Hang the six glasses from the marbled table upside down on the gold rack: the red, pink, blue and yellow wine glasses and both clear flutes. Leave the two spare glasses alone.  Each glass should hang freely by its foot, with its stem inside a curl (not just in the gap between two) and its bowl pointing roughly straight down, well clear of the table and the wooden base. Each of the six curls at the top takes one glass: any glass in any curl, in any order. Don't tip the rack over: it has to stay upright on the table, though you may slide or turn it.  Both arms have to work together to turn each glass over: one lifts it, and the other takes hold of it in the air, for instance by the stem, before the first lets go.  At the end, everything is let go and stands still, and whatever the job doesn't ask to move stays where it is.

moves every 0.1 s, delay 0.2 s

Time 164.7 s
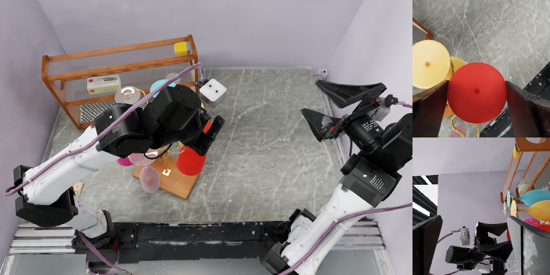C559 R558617348456500590498600499089 L497644345556555562572505431075

L484496508495494487490
L485498509495494488490
L485498508495494488490
L484498506496495487490
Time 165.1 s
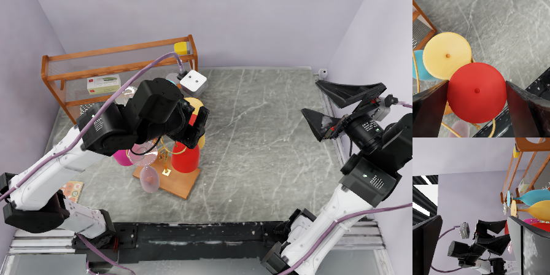C559 R558617348456500590498600499089 L490642348555553565577498436075

L483497503497495487490
L482497500498496487490
L484494495500497487490
L486495493502497487490
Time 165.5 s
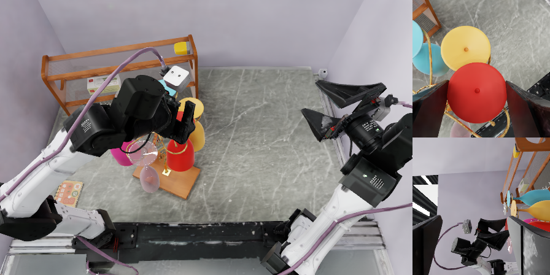C559 R558617348456500590498600499089 L483643350554552567581491442075

L489496489504499488490
L491496487505500489490
L495495484507502491490
L498495483509503492490
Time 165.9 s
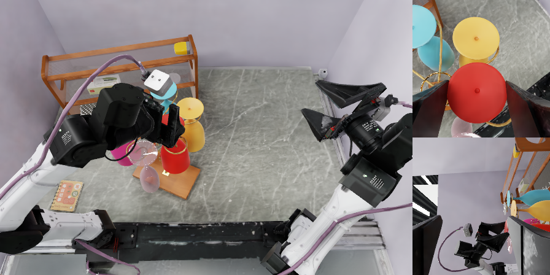C559 R558617348456500590498600499089 L477643347556546569581487443075

L503496482509505495490
L504497483510505496490
L508495485510505498490
L511497486510505500490
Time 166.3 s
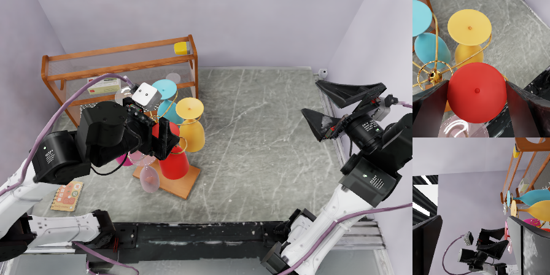C559 R558617348456500590498600499089 L475642340561538569578487439075

L514495488509505501490
L517495490509505503490
L519498494505505505490
L521501496501505507490
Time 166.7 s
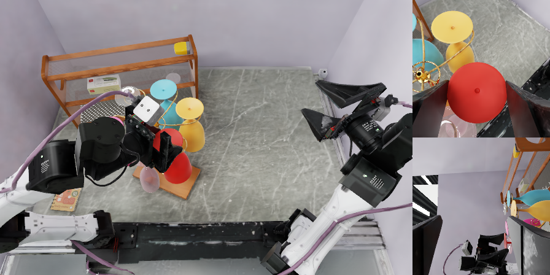C559 R558617348456500590498600499089 L478641334567533567572493431075

L522500503497503505490
L520500508495501503490
L511501513495498500490
L503499517496496497490
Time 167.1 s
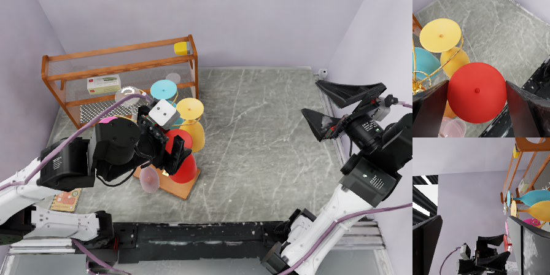C559 R558617348456500590498600499089 L486641334566537565570499429075

L499501513497496495490
L499505508498498495490
L501508503498499495490
L501509502498500495490
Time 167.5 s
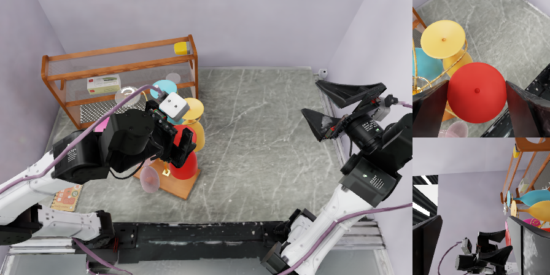C559 R558617348456500590498600499089 L486642338563539567573499432075

L501507501499500496490
L502506501499500496490
L503507501500500497490
L503509500500501498490
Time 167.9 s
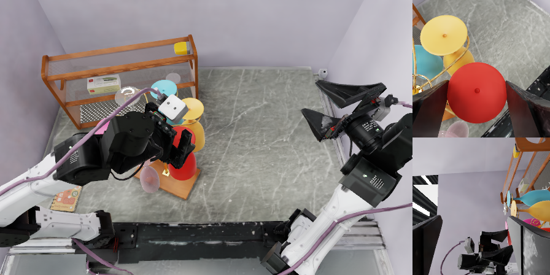C559 R558617348456500590498600499089 L485645338562540567574499432075

L503509500
L502505501
L502502501
L503499501501501497490
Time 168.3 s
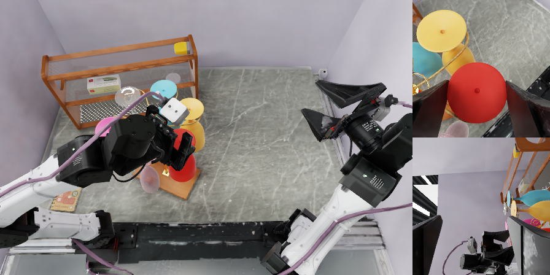C559 R558617348456500590498600499089 L485648338562540567573500432075

L503500500
L502501501
L502501501
hold
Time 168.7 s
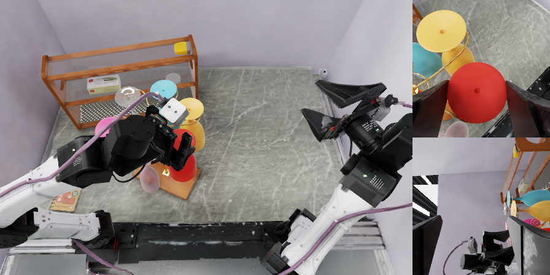C559 R558617348456500590498600499089 L485648338562540567573499432075

hold
hold
hold
hold
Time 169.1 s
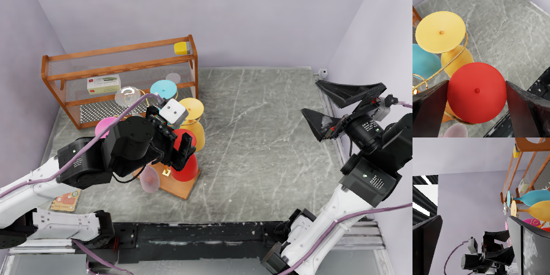C559 R558617348456500590498600499089 L485648338563538567573499432075

hold
hold
hold
L499501501499499500516
L499501500499499500516
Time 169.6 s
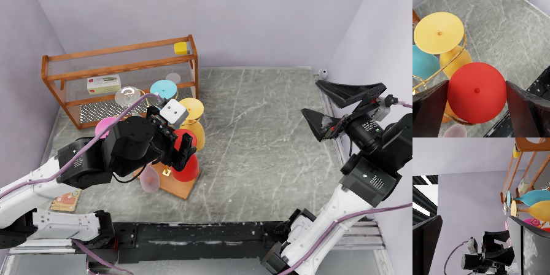C559 R558617348456500590498600499089 L486648338564538567573498431075

L499501500499499500514
hold
L499493499
L499485499
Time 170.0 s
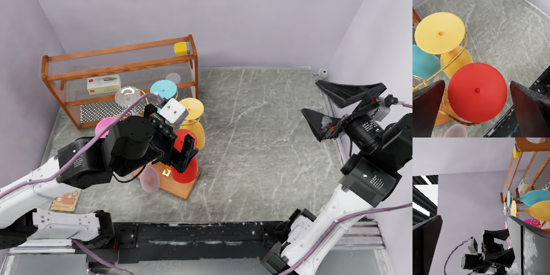C559 R558617348456500590498600499089 L486648339564538567573498432089

L496471497500500500500
L494462494501500499500
L487469488
L482482485
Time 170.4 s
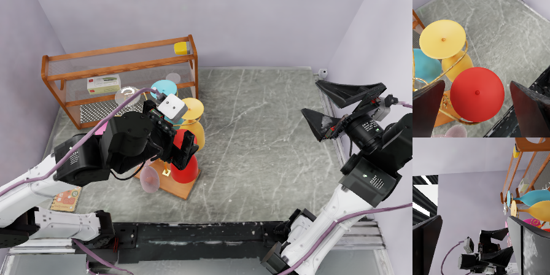C559 R558617348456500590498600499089 L486642339564536567573497432089

L482494483498499505500
L482498485498499505500
L485498490498498503500
L486501492498497503500
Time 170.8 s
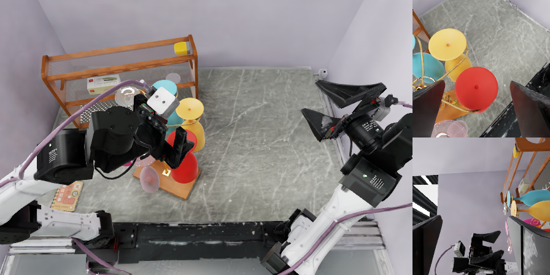C559 R558617348456500590498600499089 L483634335566535567572497430089

L488503492498497502500
L488503491498498502500
L488502492
L487503493498498501500
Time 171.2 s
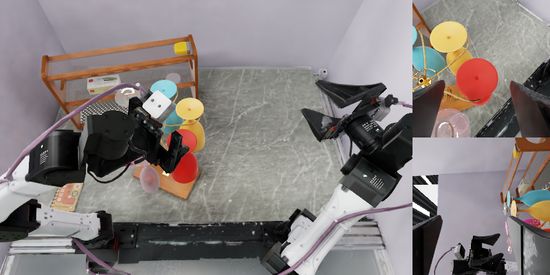C559 R558617348456500590498600499089 L480635332565537566572498430089

L489504493498498502500
L492505495499498502500
L494505496499498503500
L495504498499497502500
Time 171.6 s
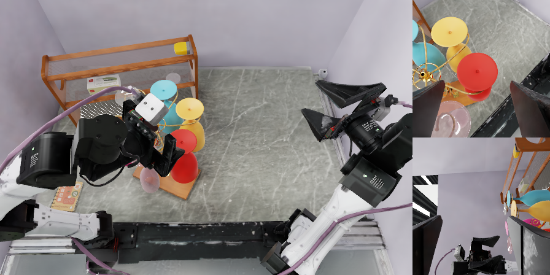C559 R558617348456500590498600499089 L478634330565537566572497430089

L496505499499497502500
L496504500499498502500
L496504500499498502500
L497504500
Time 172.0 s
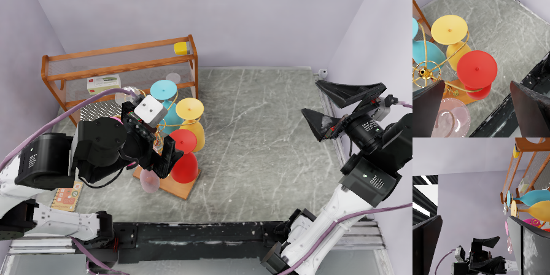C559 R558617348456500590498600499089 L478634330565537567572497431089

L498502500
hold
hold
hold
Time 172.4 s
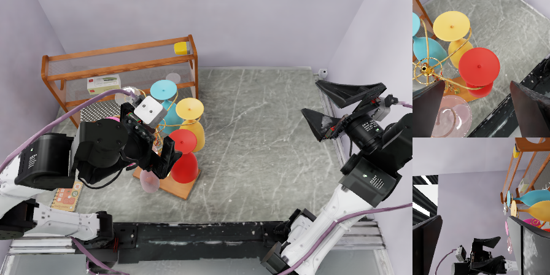C559 R558617348456500590498600499089 L477636330563539567573498432089

L501498500
L501497500
L500497500
L501498500
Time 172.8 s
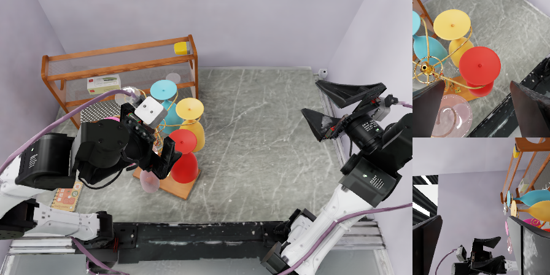C559 R558617348456500590498600499089 L477636330563539567574498432089

hold
hold
hold
hold
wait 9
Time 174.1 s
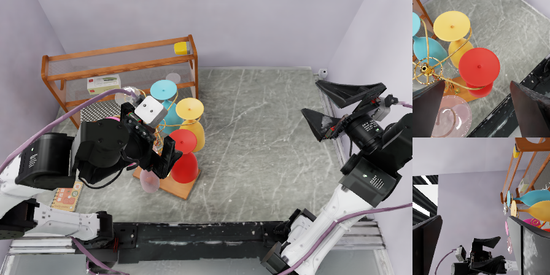C559 R558617348456500590498600499089 L477635330563539567574498432089

done
